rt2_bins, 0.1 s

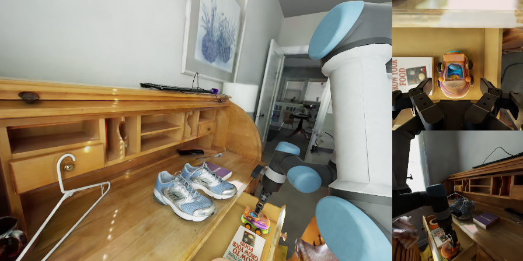R 338 -205 111, 17 0 -99, 0 -100 0, 83. Camera 258 460 571, 55 -80 -24, -81 -58 10

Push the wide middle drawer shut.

0 126 128 130 128 128 128 5
